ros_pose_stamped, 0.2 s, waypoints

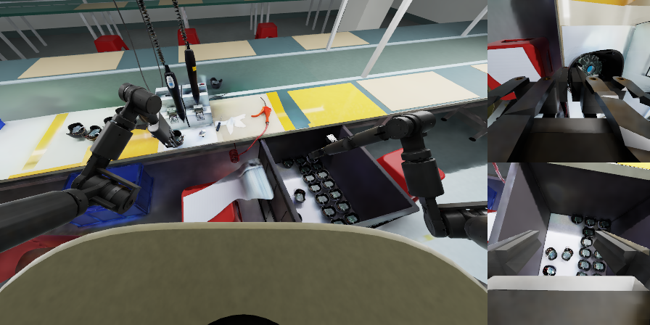R 609 -345 49, 46 20 -87, 40 -92 0, 75. L 671 341 43, 29 0 -96, 95 15 29, 5. Base. Camera 117 0 645, 59 0 -81, 0 -100 0
right_pose: {position: {x: 0.6093, y: -0.3447, z: 0.0491}, orientation: {x: -0.946, y: -0.196, z: -0.254, w: 0.051}}
right_gripper: {position: 0.0751}
left_pose: {position: {x: 0.6709, y: 0.3406, z: 0.0431}, orientation: {x: 0.646, y: 0.749, z: 0.097, w: 0.110}}
left_gripper: {position: 0.0047}
base: {forward: 0.0000, left: 0.0000, turn_left: 0.000}

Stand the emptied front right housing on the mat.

right_gripper: {position: 0.0776}
left_gripper: {position: 0.0182}
